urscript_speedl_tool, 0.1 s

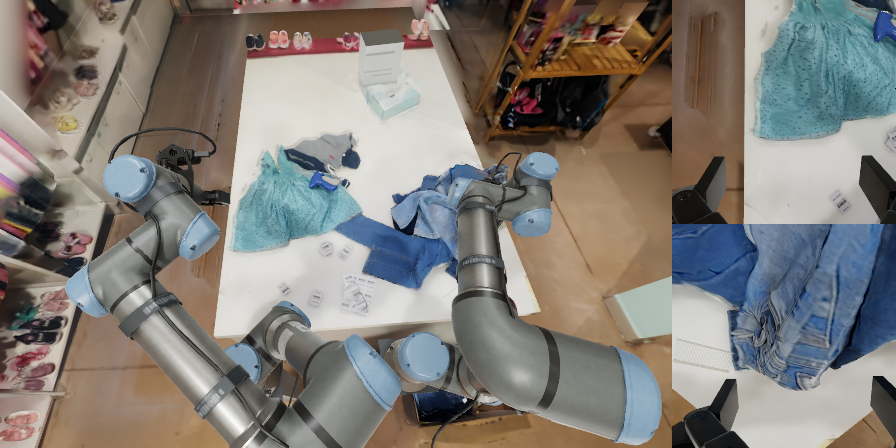R 473 868 483, 0 100 0, 63 0 78, 87. L -332 669 454, 0 89 45, 100 -2 5, 87. Camera 1069, 0 86 50, 100 0 0

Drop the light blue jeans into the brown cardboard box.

speedl(in_tool([-0.001, 0.000, 0.058, 0.00, 0.00, 0.00]), a=5) # right
rq_move(1) # right
speedl(in_tool([0.000, 0.000, 0.000, 0.00, 0.00, 0.00]), a=5) # left
rq_move(1) # left
